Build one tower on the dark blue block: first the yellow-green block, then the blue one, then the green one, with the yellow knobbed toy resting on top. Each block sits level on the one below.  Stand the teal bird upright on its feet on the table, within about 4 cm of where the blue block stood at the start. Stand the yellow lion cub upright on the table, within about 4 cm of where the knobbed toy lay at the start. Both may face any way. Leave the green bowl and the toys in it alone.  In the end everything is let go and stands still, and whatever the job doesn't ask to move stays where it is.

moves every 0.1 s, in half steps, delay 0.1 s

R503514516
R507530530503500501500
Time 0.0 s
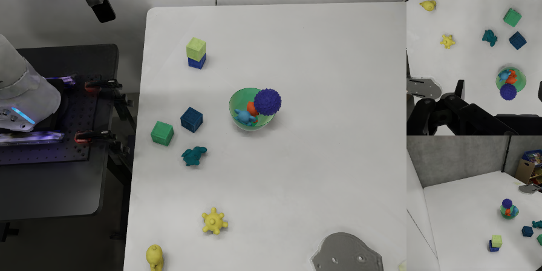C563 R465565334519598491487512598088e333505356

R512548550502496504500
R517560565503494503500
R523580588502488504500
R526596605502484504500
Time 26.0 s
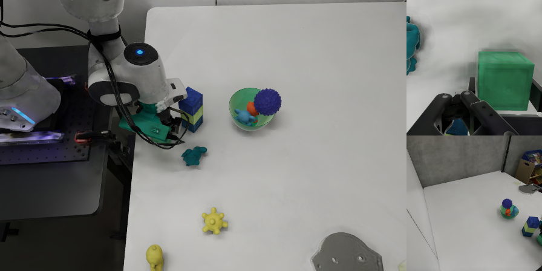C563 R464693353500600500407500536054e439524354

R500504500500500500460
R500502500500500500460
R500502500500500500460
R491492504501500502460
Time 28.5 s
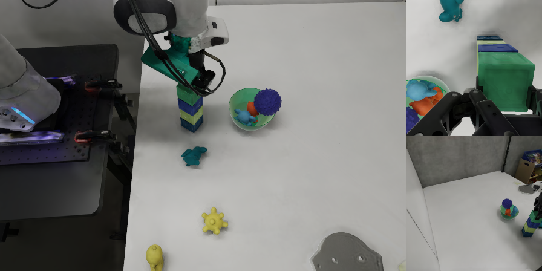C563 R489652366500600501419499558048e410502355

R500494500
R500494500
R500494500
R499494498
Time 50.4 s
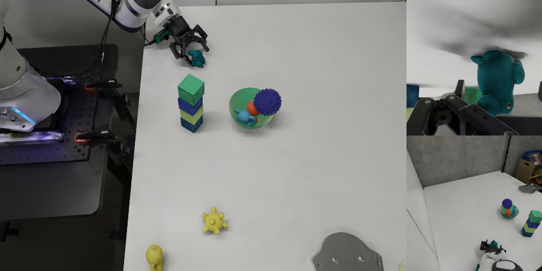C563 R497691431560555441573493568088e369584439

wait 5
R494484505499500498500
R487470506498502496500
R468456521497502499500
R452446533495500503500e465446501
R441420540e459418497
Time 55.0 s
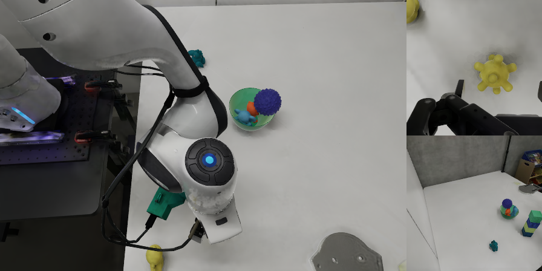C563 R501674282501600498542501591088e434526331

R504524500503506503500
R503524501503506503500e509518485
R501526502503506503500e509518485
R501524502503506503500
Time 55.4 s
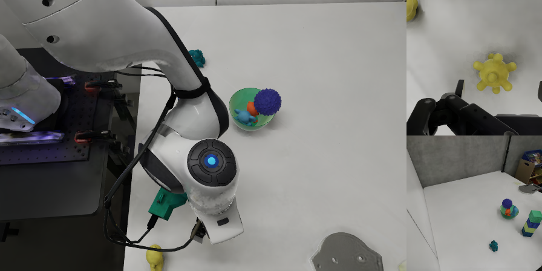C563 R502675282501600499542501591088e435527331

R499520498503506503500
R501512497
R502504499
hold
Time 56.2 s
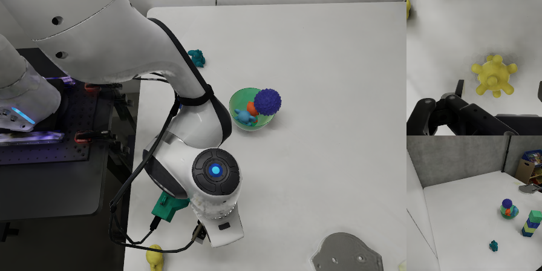C563 R502678282500600501544499590088e436529329

R496496500
R496496502
R496496502
R497496503
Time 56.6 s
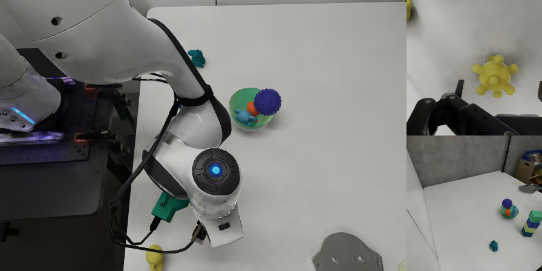C563 R502678282499600501544500590088e436530329

R505506502499500498500
R514514502500500496500
R513542500
R512570497
R510594493
R511610491
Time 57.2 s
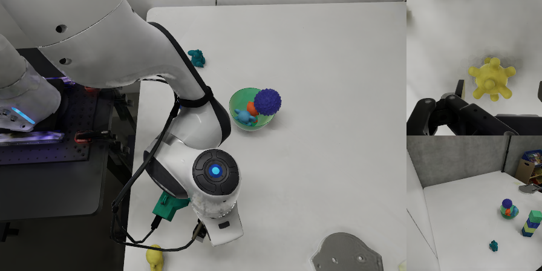C563 R502682283500600502544499590088e437532327

R507598490497502497500
R501578488497502499500
R504550489
R510528489
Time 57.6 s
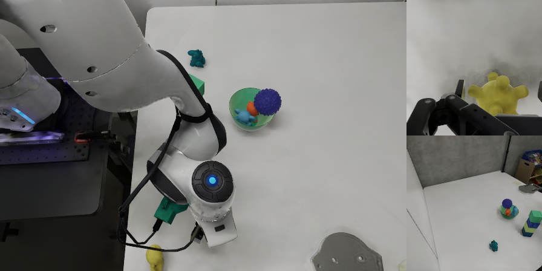C563 R500694283498600502544499590088e440539325

R514514487
R513510490
R511512491
R509514491
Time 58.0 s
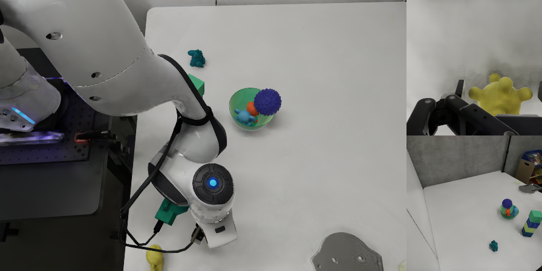C563 R501694283498600501544499590088e441541325

R507514492497502497460
R506512495497500499460
R503508497497500499460
R501504497500500500460
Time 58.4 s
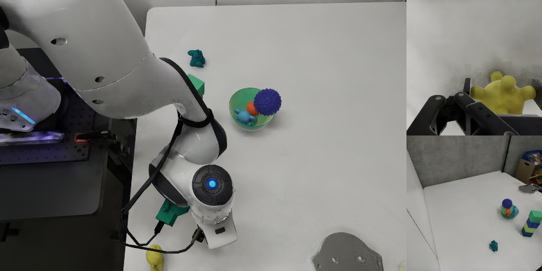C563 R501695282500600501545499589068e441542325

R502502499498498501460
R501504497498498501460
R501504497498498501460
R501504497498498501460
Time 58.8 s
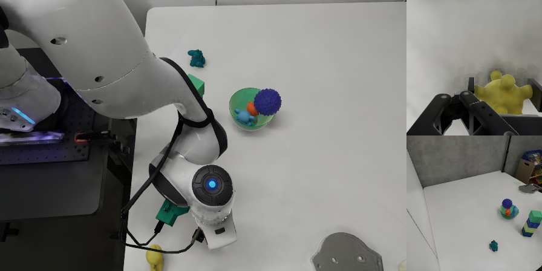C563 R502695282500600501545499589065e441541325

R501504497
R501504497
R501504497
R501504497
R501504497
R501504497
R501504497
R493494499499500503490
R485482500500502504490
R484450508500504504490
R484418512499508503490
R476378548500516504490
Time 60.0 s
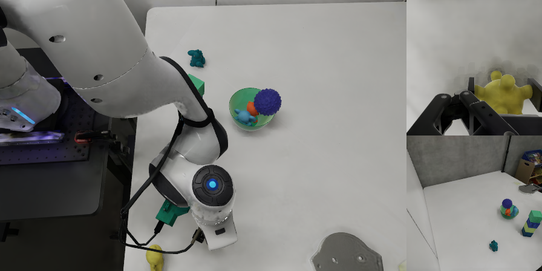C563 R502693281500600500547500588065e440538326

R467346586502524504490
R457332630503530505490
R445328658503534505490
R434338676503540505490
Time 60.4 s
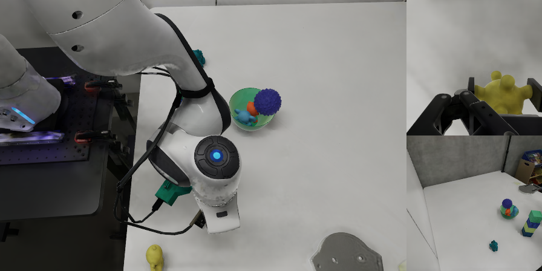C563 R504674292500600499558500581065e435526336

R426348679503546505490
R423358681503550505490
R421364677502552504490
R424372683502550504490
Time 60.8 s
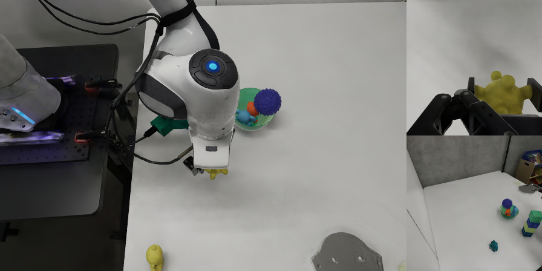C563 R501655318500600500577500564065e422510350

R424376689502546504490
R423384685500544504490
R424390678499544503490
R431416660500538500490
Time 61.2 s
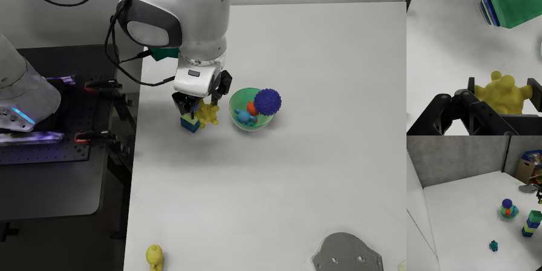C563 R496639347500600500590500544065e406500358

R437438646500534500490
R442484608501524502490
R447522577499516503490
R460538532497506503490
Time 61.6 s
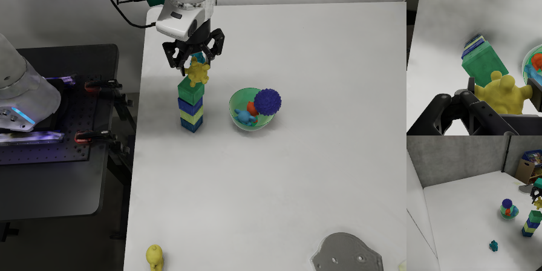C563 R491634368501600502595499530065e397497360

R474542505498500501490
R487530491
R493518490
R492506493
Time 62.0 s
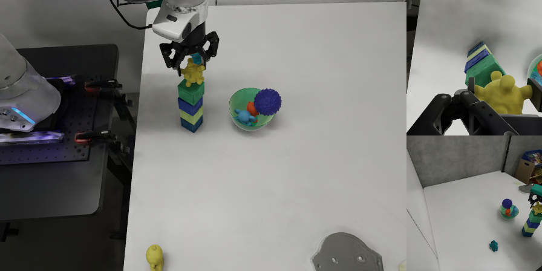C563 R490639369501600501596499529065e399498361

R491500495
R491496495
R491496495
R491496495
R491496495
R491496495
R490496498
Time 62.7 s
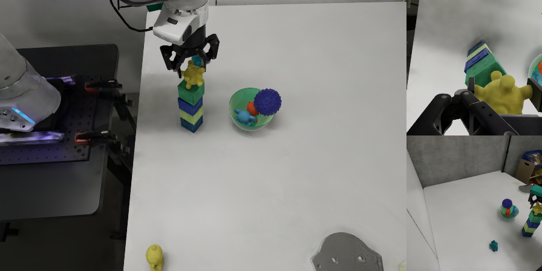C563 R490640368501600501596499529065e400498361

R490496498
R491496500
R492496502
R494496501
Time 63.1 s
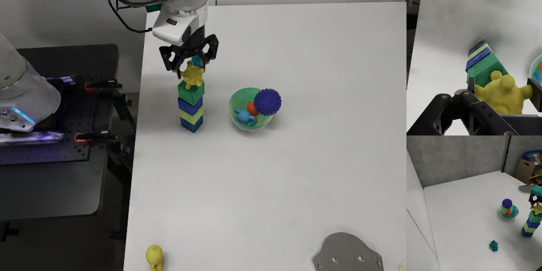C563 R489639368500600501595499530065e400498361

R496498502
R498498501
hold
hold
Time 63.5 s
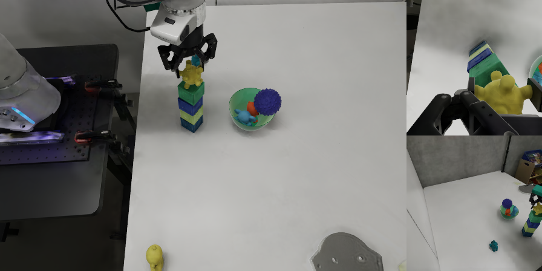C563 R489639368501600501595499530065e399498361

hold
R505506502495506503490
R509510505491512504490
R506514504491512504490
R505518502493510503490
R508518503495506503490
R510516502494504501490
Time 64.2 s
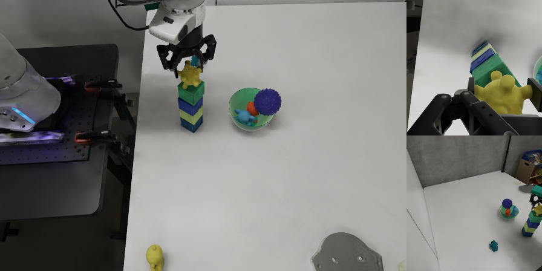C563 R488640368499600500596501526065e399498361

R510514502494504501490
R512512503494504501490
R512510503496504500490
R512510503496504500490
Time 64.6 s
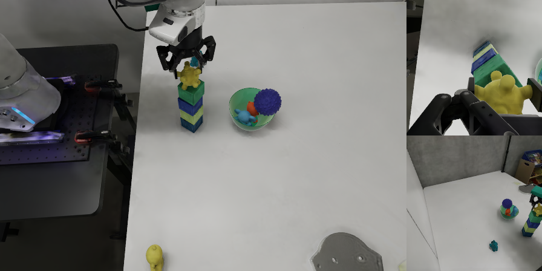C563 R487640368499600499597501526065e400498361

R512508503
R512506503
R511504504
R507502501
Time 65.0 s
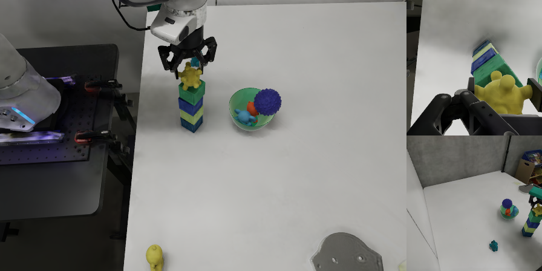C563 R488641368498600498597502524065e401498362

R504502500
hold
hold
hold
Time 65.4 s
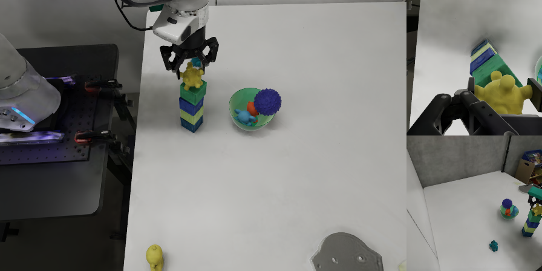C563 R489641368499600498597502524065e402499362

hold
R497494499
R497490499
R497486499
R497484499
R497486499
R496488500
R495488498
R495488498
R495488498
R493488499
R493492499
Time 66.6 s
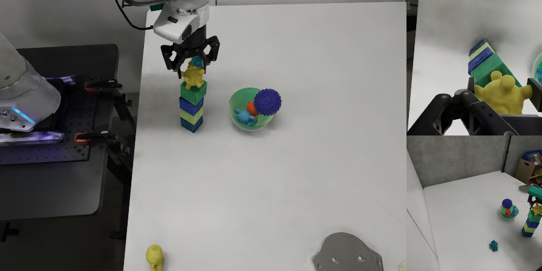C563 R490640369500600498597501524065e401498362

R490494498
R492498497
R493500499
R495502498
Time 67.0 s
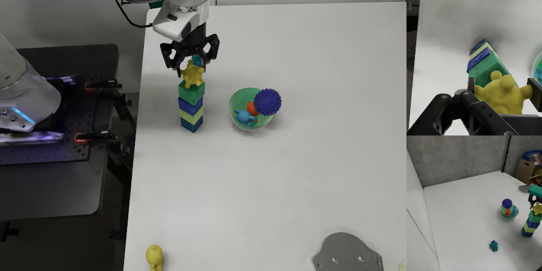C563 R489639369499600498597502525065e400498362

R495502498
R497502499
hold
hold
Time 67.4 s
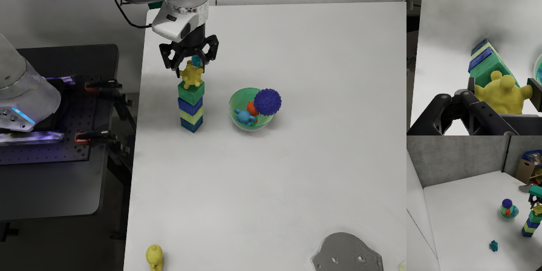C563 R489640368499600498597502524065e400498362

hold
R500500500500498500523
R500500500500498500523
R500500500500500500523
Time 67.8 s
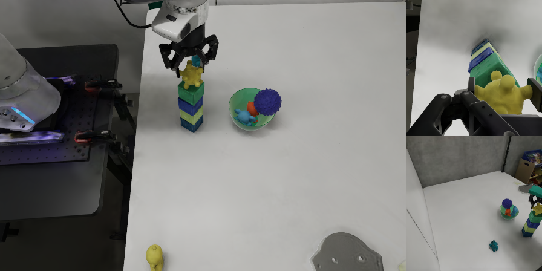C563 R489640368499600498597502525072e400498362

R500500500500500500515
R500500500500500500506
hold
hold
